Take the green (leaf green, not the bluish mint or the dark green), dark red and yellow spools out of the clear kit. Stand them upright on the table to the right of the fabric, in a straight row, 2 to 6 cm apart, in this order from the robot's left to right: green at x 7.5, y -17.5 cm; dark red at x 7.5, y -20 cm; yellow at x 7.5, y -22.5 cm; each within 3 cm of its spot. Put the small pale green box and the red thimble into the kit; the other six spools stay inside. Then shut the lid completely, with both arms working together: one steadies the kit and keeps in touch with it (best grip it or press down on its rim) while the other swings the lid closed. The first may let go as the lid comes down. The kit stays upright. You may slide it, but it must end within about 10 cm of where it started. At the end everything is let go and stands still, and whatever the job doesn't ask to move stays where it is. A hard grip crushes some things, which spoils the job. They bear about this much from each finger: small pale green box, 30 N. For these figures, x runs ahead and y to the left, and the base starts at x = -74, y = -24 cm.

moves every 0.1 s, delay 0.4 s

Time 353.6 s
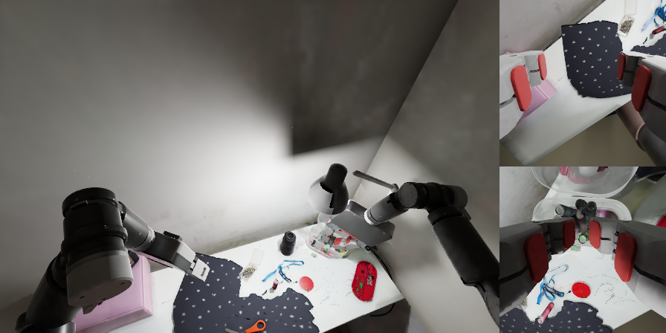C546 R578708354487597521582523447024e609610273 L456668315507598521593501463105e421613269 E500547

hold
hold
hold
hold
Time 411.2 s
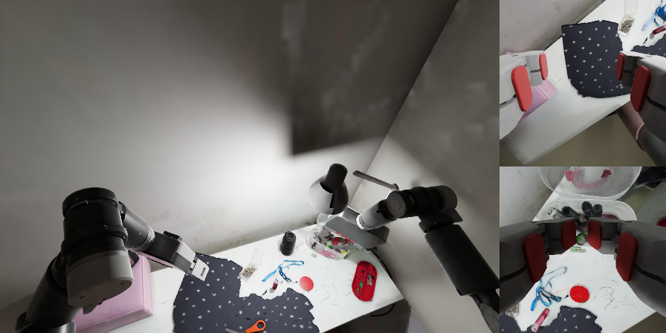C546 R576707353494596527585519450018e608612270 L456668315507598521593501463105e421613269 E500547

R500488500
R500487501
R498491495
R495494490500499500500
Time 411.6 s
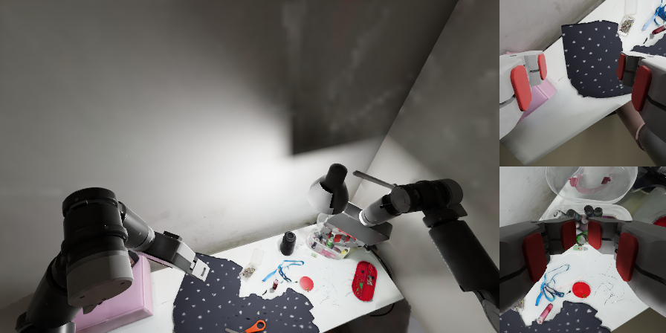C546 R576702353494596527585519450018e609611271 L456668315507598521593501463105e421613269 E500547

R496497493
R497499493500498500500
R495500489
R495500487500498499500e498507491
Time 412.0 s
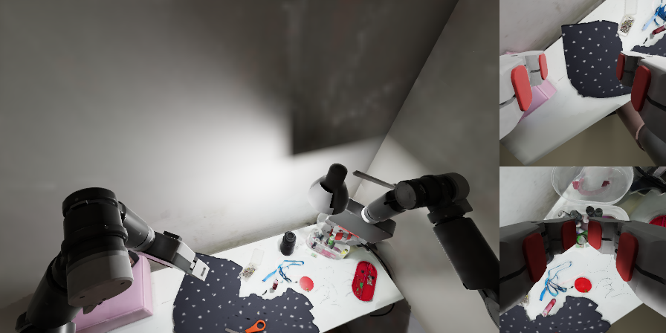C546 R575697352494596528585519450018e610611271 L456668315507598521593501463104e421613269 E500547

R495500487e498507491
R497500490500499500500
R495500490500498500500
R494500488500498500500
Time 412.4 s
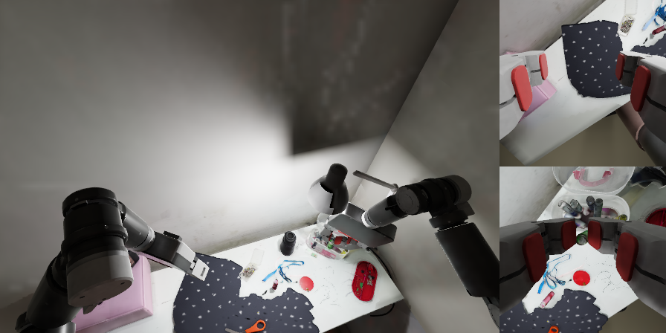C546 R574697348494596527586519453018e611612269 L456668315507598521593501463105e421613269 E500547

R495500488500498500500
R496500489
R496501490500498500500
R496500491
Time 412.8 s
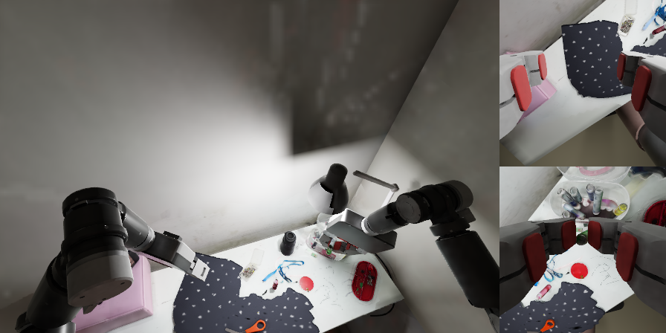C546 R571697343494596527587519455018e611614266 L456668315507598521593501463105e421613269 E500547

R496500491
R497500495
R498500496500499500500
R497500495
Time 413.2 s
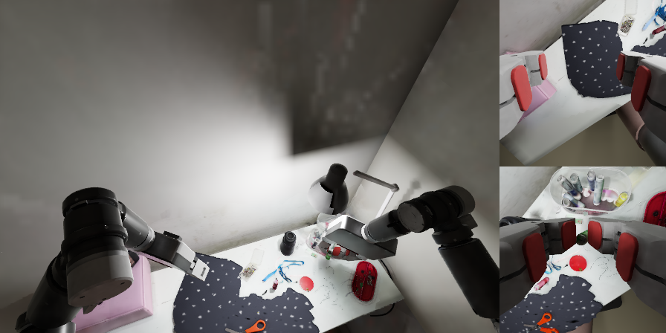C546 R570697338493596527588519457018e612615264 L456668315507598521593501463104e421613269 E500547

R498500494500499500500
R498500494
R498500495500499500500
R498500496
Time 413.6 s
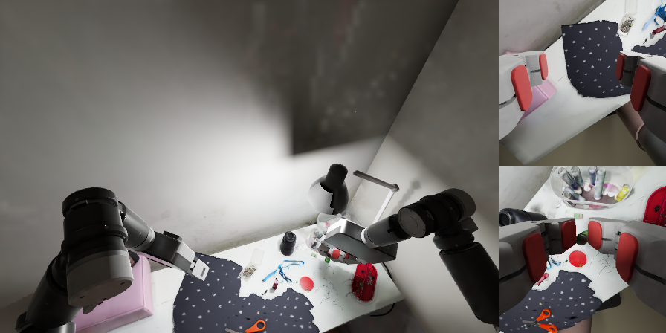C546 R568697336492596527589519458018e612616263 L456668315507598521593501463105e421613269 E500547

R498500496
R498500496
R499500497500499500500
R499500498
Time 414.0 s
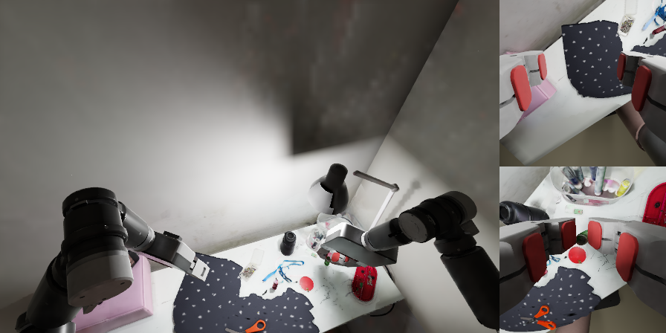C546 R567697334492596527590519460018e612616261 L456668315507598521593501463105e421613269 E500547

R499500498
R499500497
R499500498
R499500498
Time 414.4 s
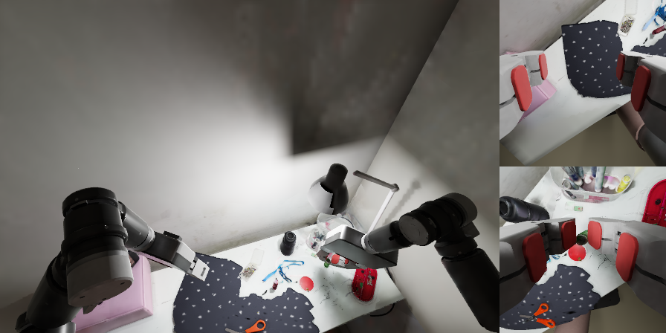C546 R567697332492596527590519460018e613617261 L456668315507598521593501463104e421613269 E500547

R499500498500499500500
R498500498
R499500498
R499500498
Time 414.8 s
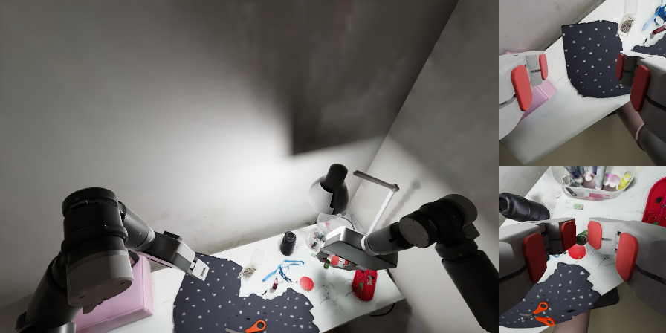C546 R566697331492596527590519461018e613617260 L456668315507598521593501463105e421613269 E500547

R499500498
R499500498
R499500498
hold
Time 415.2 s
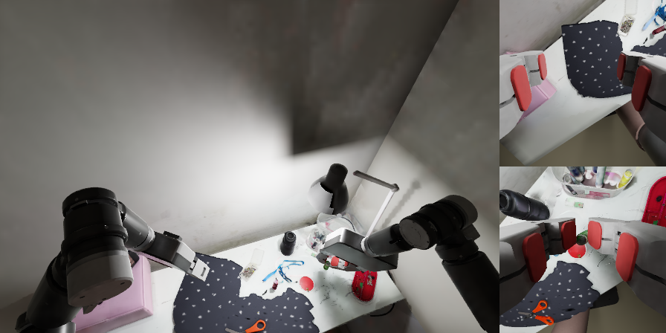C546 R566697330492596527590519461018e613617260 L456668315507598521593501463105e421613269 E500547

hold
hold
hold
hold
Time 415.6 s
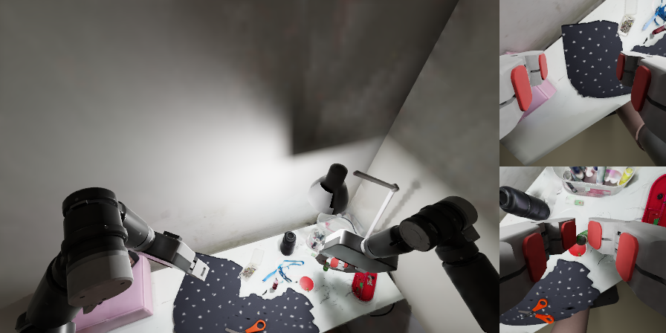C546 R565697329491596526590519461018e613617259 L456668315507598521593501463104e421613269 E500547

hold
hold
hold
hold
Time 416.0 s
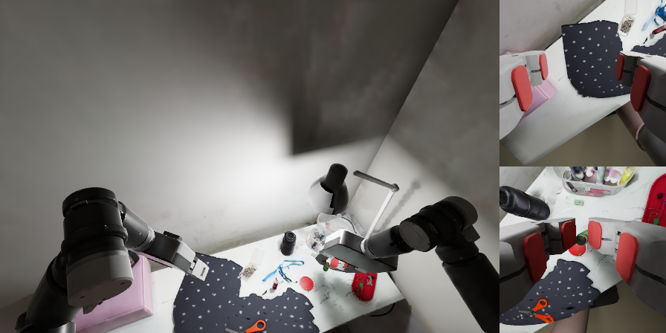C546 R565697329491596526590519461018e613617259 L456668315507598521593501463105e421613269 E500547

hold
hold
hold
hold
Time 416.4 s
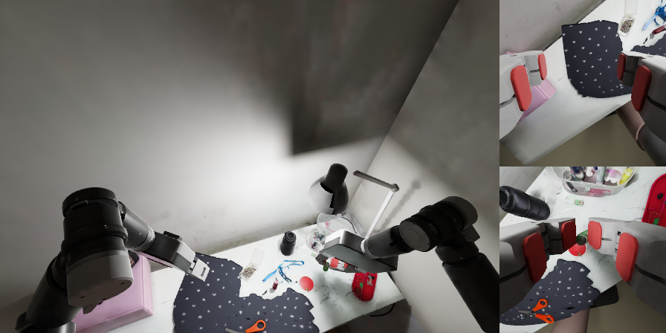C546 R565697329491596526590519461018e613617259 L456668315507598521593501463105e421613269 E500547

hold
hold
hold
hold
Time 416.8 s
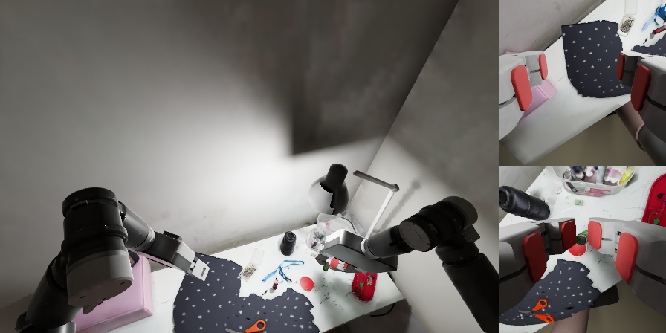C546 R565697329491596526590519461018e613617259 L456668315507598521593501463104e421613269 E500547

hold
hold
hold
hold
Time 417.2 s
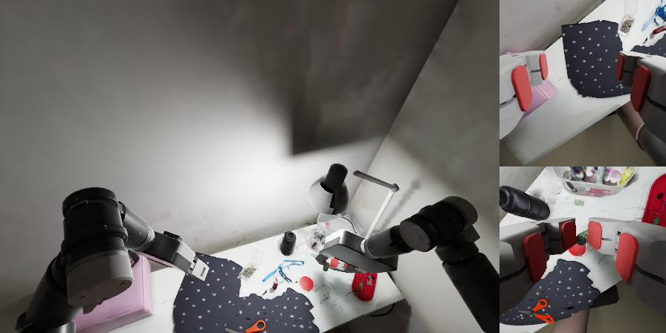C546 R565697329491596526590519461018e613617259 L456668315507598521593501463105e421613269 E500547

hold
hold
hold
hold
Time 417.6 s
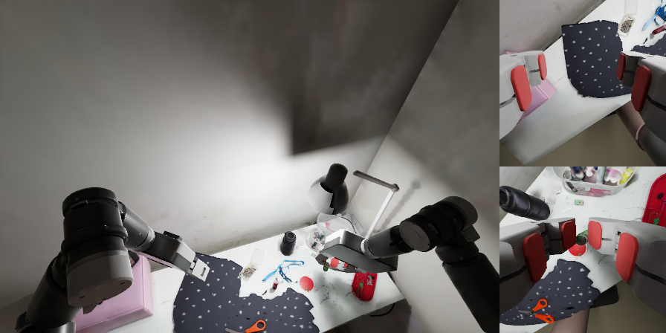C546 R565697329491596526590519461018e613617259 L456668315507598521593501463105e421613269 E500547

hold
hold
hold
hold
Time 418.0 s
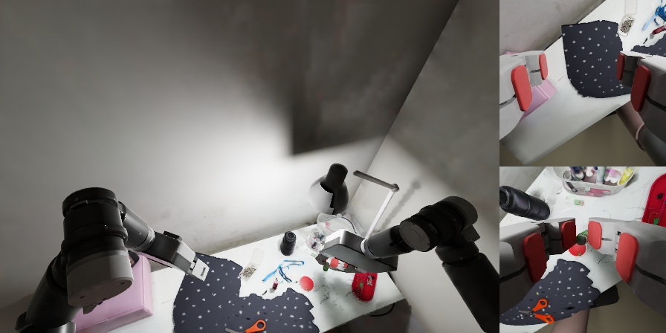C546 R565697329491596526590519461018e613617259 L456668315507598521593501463104e421613269 E500547

hold
hold
hold
hold
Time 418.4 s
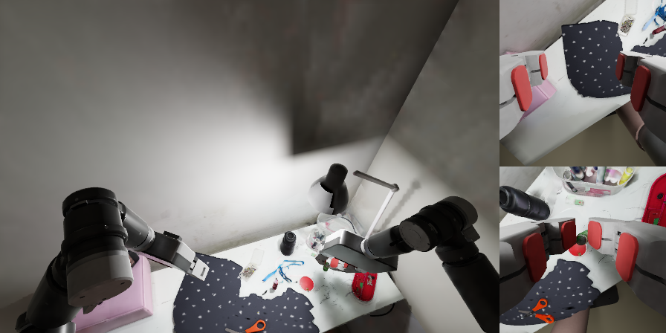C546 R565697329491596526590519461018e613617259 L456668315507598521593501463105e421613269 E500547

hold
hold
hold
hold
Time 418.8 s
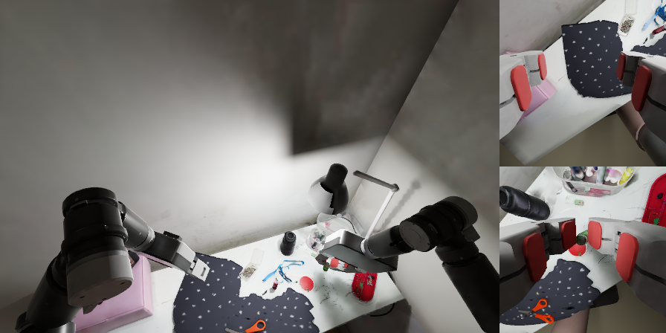C546 R565697329491596526590519461018e613617259 L456668315507598521593501463105e421613269 E500547

hold
hold
hold
hold
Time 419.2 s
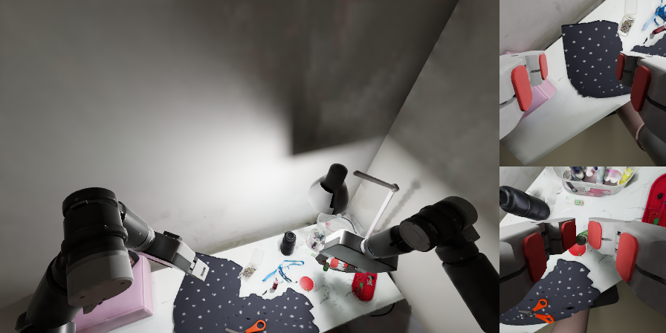C546 R565697329491596526590519461018e613617259 L456668315507598521593501463104e421613269 E500547

hold
hold
hold
hold
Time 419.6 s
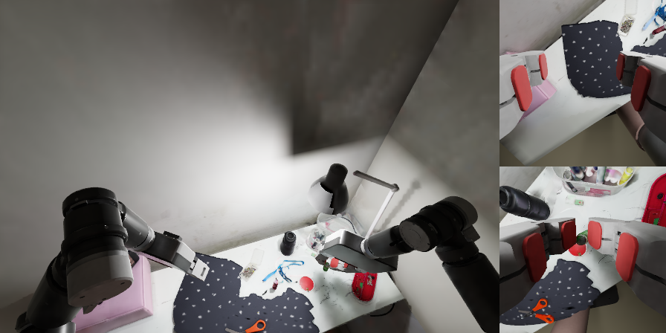C546 R565697329491596526590519461018e613617259 L456668315507598521593501463105e421613269 E500547

hold
hold
hold
hold
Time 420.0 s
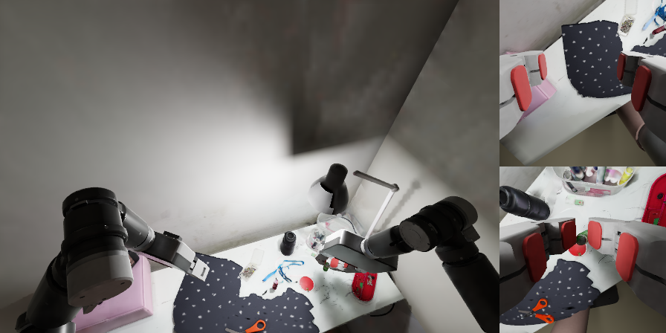C546 R565697329491596526590519461018e613617259 L456668315507598521593501463105e421613269 E500547

hold
hold
hold
hold
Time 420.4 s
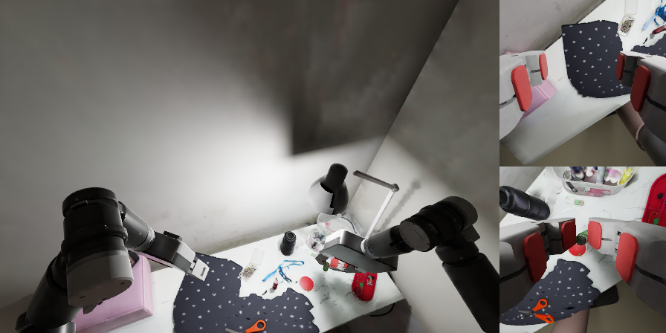C546 R565697329491596526590519461018e613617259 L456668315507598521593501463105e421613269 E500547

hold
hold
hold
hold
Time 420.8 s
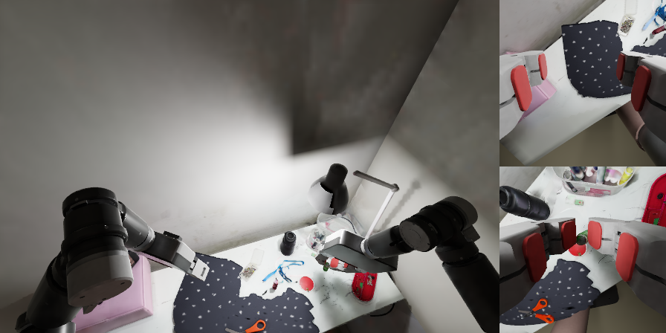C546 R565697329491596526590519461018e613617259 L456668315507598521593501463106e421613269 E500547

hold
hold
hold
hold
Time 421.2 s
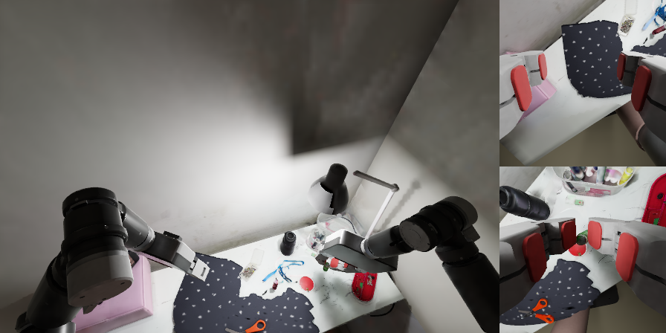C546 R565697329491596526590519461018e613617259 L456668315507598521593501463105e421613269 E500547

hold
hold
hold
hold
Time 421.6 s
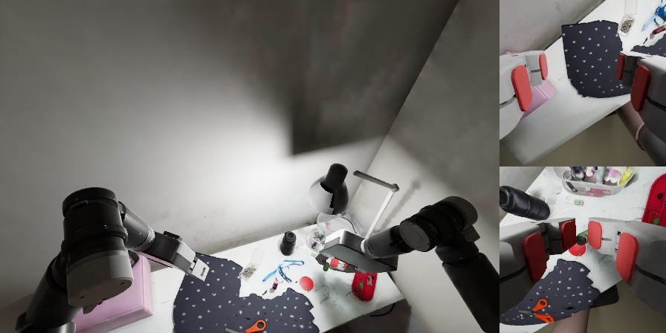C546 R565697329491596526590519461018e613617259 L456668315507598521593501463104e421613269 E500547

hold
hold
hold
hold
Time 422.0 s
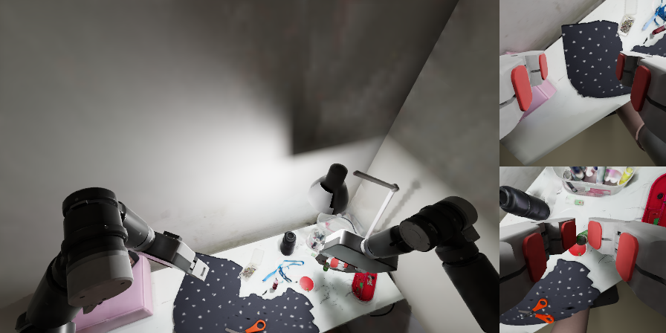C546 R565697329491596526590519461018e613617259 L456668315507598521593501463105e421613269 E500547

hold
hold
hold
hold
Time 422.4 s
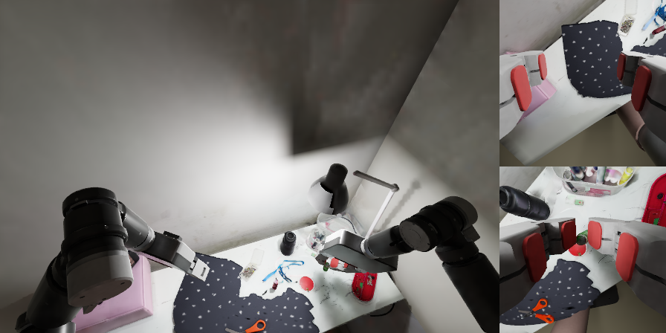C546 R565697329491596526590519461018e613617259 L456668315507598521593501463105e421613269 E500547

hold
hold
hold
hold
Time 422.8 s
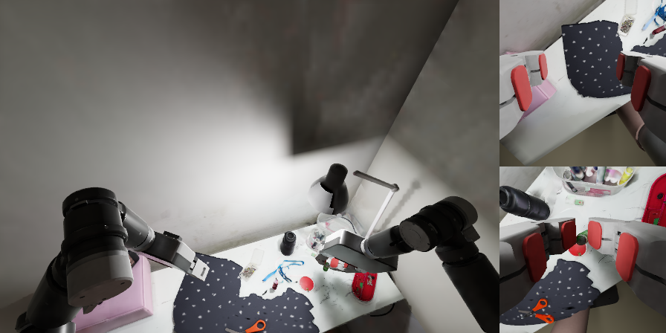C546 R565697329491596526590519461018e613617259 L456668315507598521593501463104e421613269 E500547

hold
hold
hold
hold
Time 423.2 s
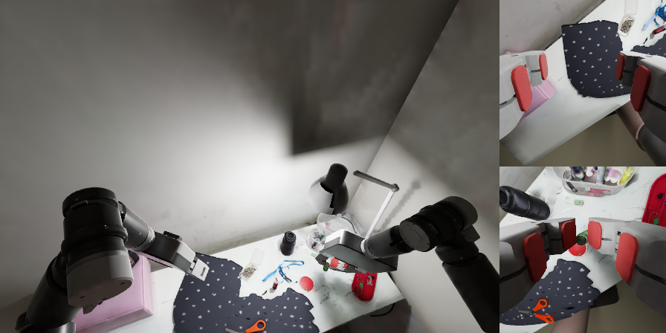C546 R565697329491596526590519461018e613617259 L456668315507598521593501463105e421613269 E500547

hold
hold
hold
hold
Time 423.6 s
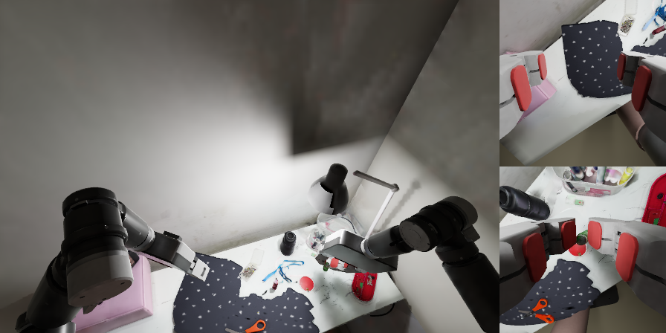C546 R565697329491596526590519461018e613617259 L456668315507598521593501463105e421613269 E500547

hold
hold
hold
hold
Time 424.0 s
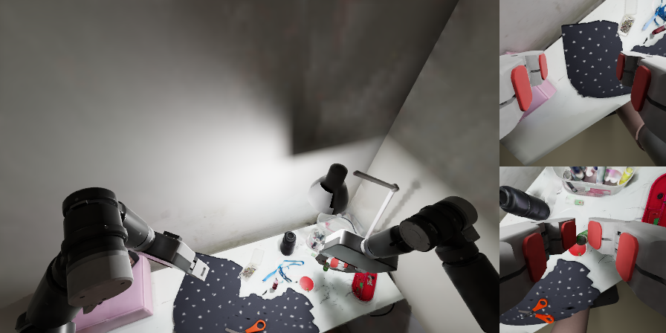C546 R565697329491596526590519461018e613617259 L456668315507598521593501463104e421613269 E500547

hold
hold
hold
hold
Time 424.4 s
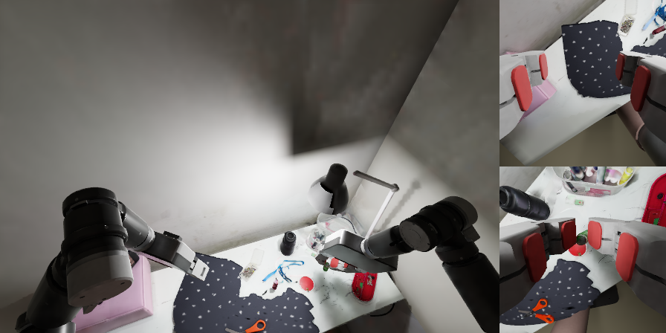C546 R565697329491596526590519461018e613617259 L456668315507598521593501463105e421613269 E500547

hold
hold
hold
hold
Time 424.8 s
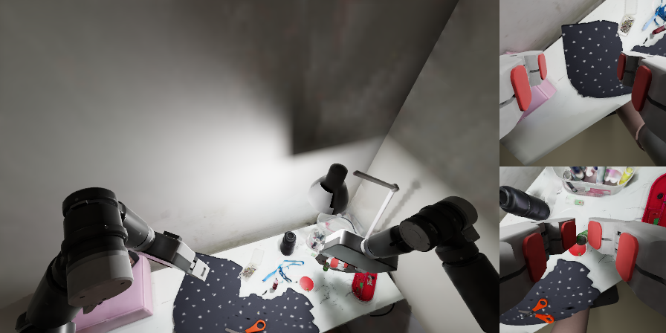C546 R565697329491596526590519461018e613617259 L456668315507598521593501463105e421613269 E500547

hold
hold
hold
hold
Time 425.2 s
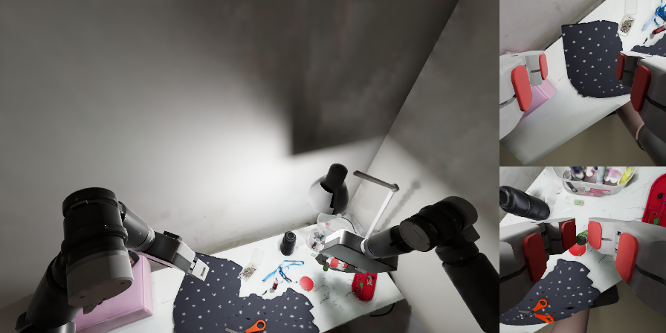C546 R565697329491596526590519461018e613617259 L456668315507598521593501463104e421613269 E500547

hold
hold
hold
hold
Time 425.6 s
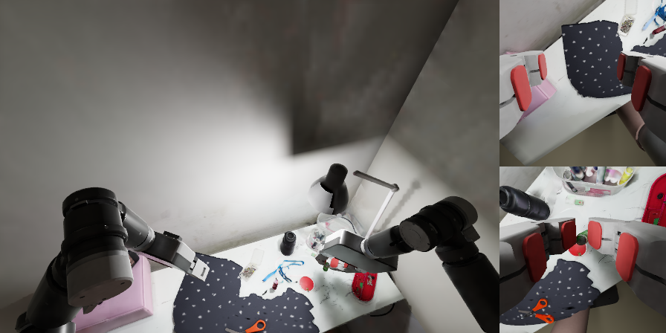C546 R565697329491596526590519461018e613617259 L456668315507598521593501463105e421613269 E500547

hold
hold
hold
hold
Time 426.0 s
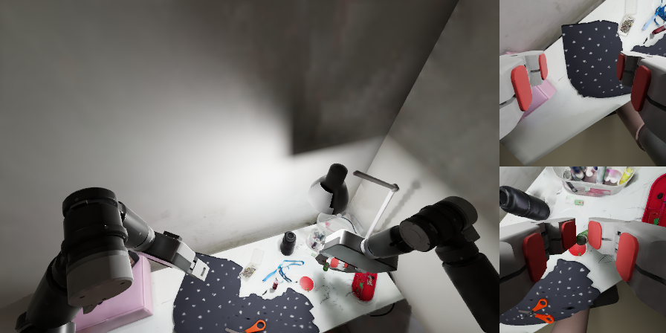C546 R565697329491596526590519461018e613617259 L456668315507598521593501463104e421613269 E500547

hold
hold
hold
hold
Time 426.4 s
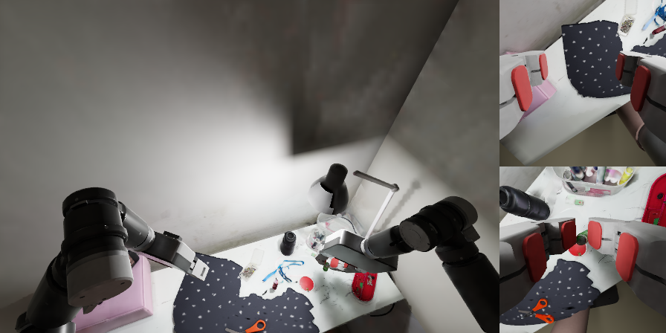C546 R565697329491596526590519461018e613617259 L456668315507598521593501463105e421613269 E500547

hold
hold
hold
hold
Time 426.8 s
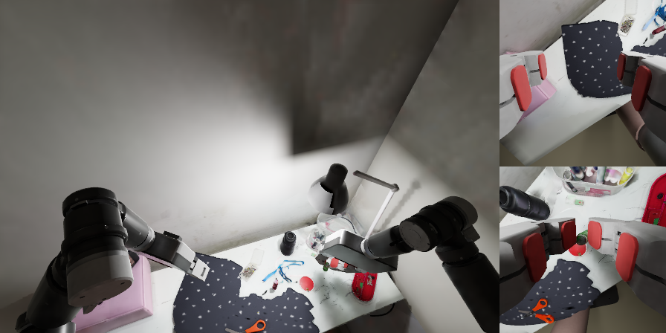C546 R565697329491596526590519461018e613617259 L456668315507598521593501463106e421613269 E500547

hold
hold
hold
hold
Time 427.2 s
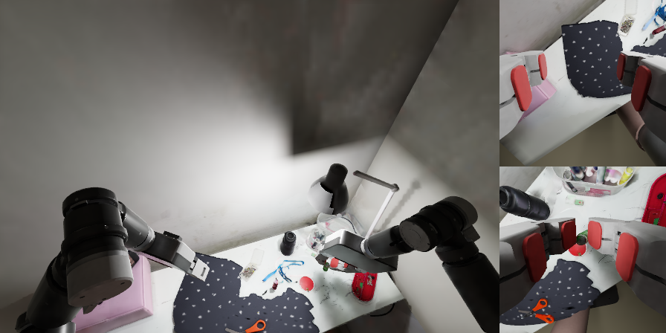C546 R565697329491596526590519461018e613617259 L456668315507598521593501463105e421613269 E500547

hold
hold
hold
hold
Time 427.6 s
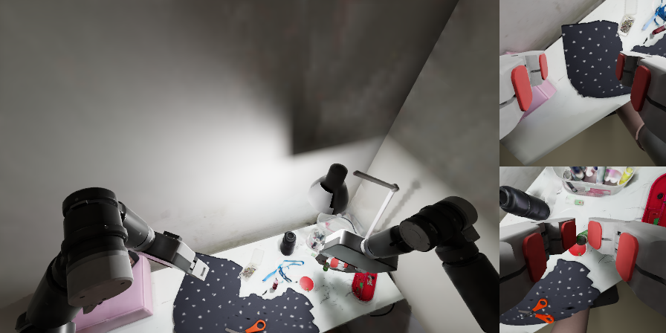C546 R565697329491596526590519461018e613617259 L456668315507598521593501463105e421613269 E500547

hold
hold
hold
hold
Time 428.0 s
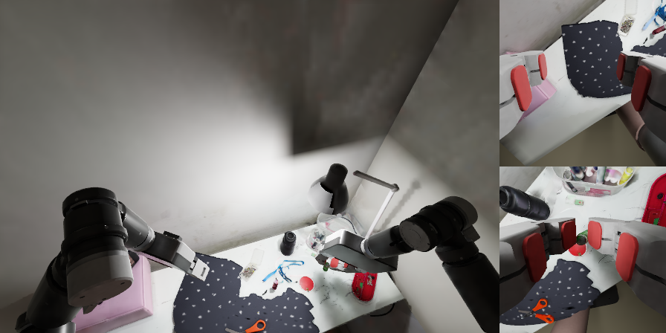C546 R565697329491596526590519461018e613617259 L456668315507598521593501463106e421613269 E500547

hold
hold
hold
hold
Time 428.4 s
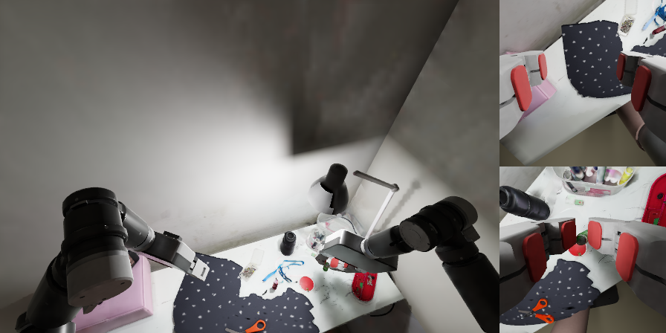C546 R565697329491596526590519461018e613617259 L456668315507598521593501463105e421613269 E500547

hold
hold
hold
hold
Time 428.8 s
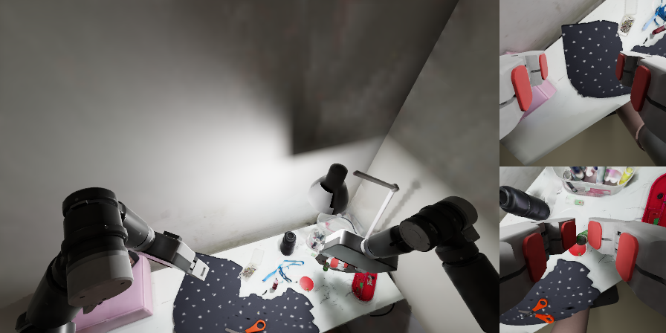C546 R565697329491596526590519461018e613617259 L456668315507598521593501463105e421613269 E500547

hold
hold
hold
hold
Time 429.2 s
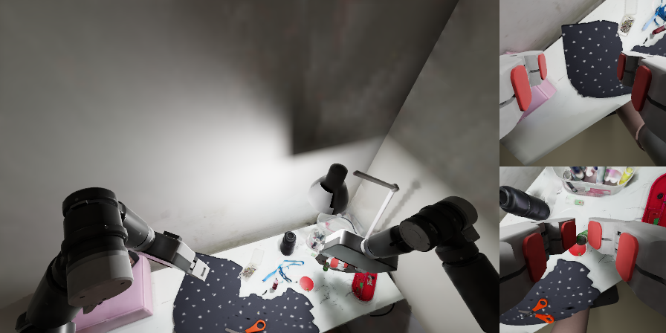C546 R565697329491596526590519461018e613617259 L456668315507598521593501463105e421613269 E500547

hold
hold
hold
hold
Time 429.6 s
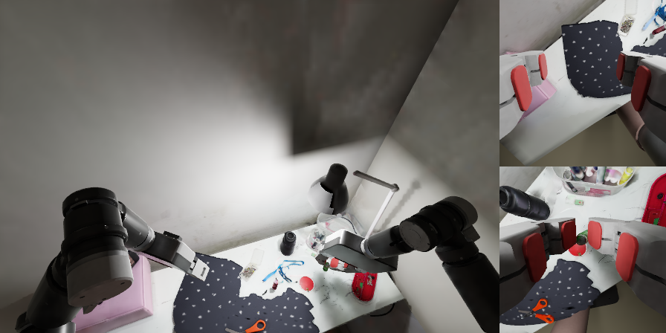C546 R565697329491596526590519461018e613617259 L456668315507598521593501463105e421613269 E500547

hold
hold
hold
hold
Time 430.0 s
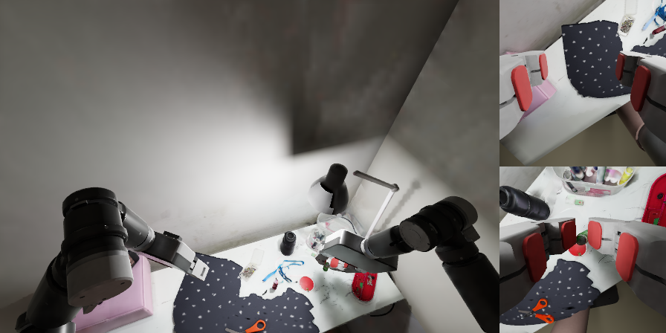C546 R565697329491596526590519461018e613617259 L456668315507598521593501463105e421613269 E500547

hold
hold
hold
hold
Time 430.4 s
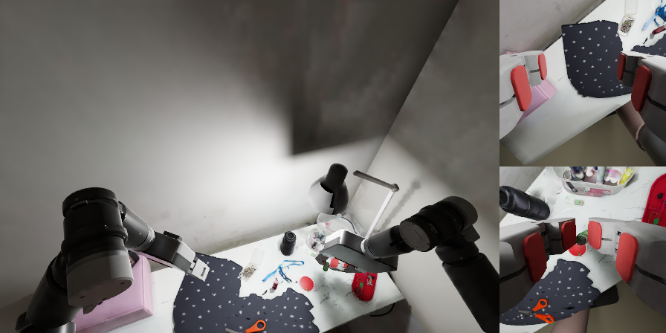C546 R565697329491596526590519461018e613617259 L456668315507598521593501463106e421613269 E500547

hold
hold
hold
hold
